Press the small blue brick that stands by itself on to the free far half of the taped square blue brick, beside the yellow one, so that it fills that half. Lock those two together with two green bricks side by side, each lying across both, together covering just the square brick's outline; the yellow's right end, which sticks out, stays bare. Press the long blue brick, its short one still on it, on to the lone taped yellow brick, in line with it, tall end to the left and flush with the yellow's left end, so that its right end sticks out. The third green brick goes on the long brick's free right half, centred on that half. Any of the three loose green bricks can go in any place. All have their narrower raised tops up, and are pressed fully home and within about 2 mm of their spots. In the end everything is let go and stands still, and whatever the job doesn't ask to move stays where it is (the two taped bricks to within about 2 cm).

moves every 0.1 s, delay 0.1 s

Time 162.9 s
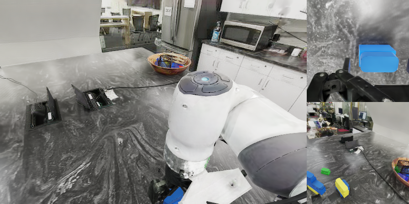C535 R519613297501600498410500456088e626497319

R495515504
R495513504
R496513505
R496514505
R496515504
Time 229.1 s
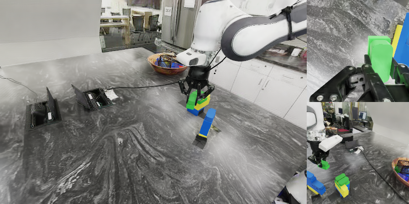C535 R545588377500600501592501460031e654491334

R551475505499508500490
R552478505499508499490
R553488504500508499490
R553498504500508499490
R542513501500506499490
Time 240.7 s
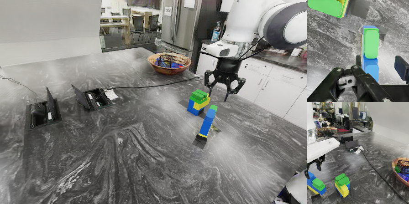C535 R569582376500600499585499448057e682496341

hold
hold
hold
hold
hold
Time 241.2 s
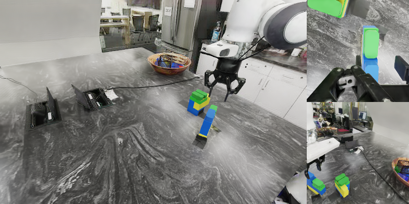C535 R569582376500600499585499448057e682496341

hold
hold
hold
hold
hold
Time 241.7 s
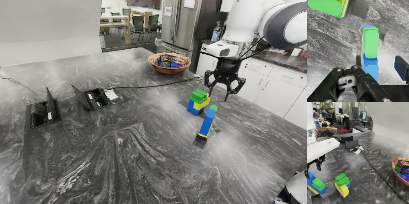C535 R569582376500600499585499448057e682496341

done
